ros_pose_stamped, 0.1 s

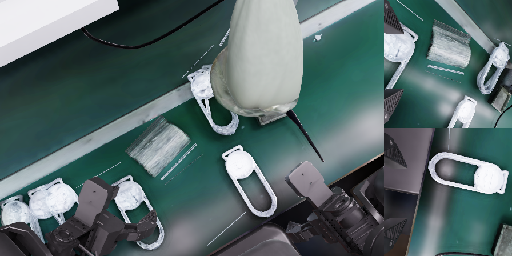R 120 -255 49, 18 1 -98, 20 -98 3, 81. L 317 53 54, 21 -53 -82, -87 -48 8, 86. Camera 146 11 1051, 25 -14 -96, -49 -87 0
right_pose: {position: {x: 0.1197, y: -0.2552, z: 0.0495}, orientation: {x: 0.990, y: 0.104, z: 0.092, w: 0.007}}
right_gripper: {position: 0.0813}
left_pose: {position: {x: 0.3168, y: 0.0525, z: 0.0539}, orientation: {x: 0.829, y: -0.474, z: 0.234, w: 0.184}}
left_gripper: {position: 0.0863}

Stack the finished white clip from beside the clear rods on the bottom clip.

right_pose: {position: {x: 0.1096, y: -0.2671, z: 0.0496}, orientation: {x: 0.991, y: 0.101, z: 0.090, w: 0.007}}
right_gripper: {position: 0.0816}
left_pose: {position: {x: 0.3223, y: 0.0546, z: 0.0536}, orientation: {x: 0.800, y: -0.513, z: 0.240, w: 0.198}}
left_gripper: {position: 0.0868}
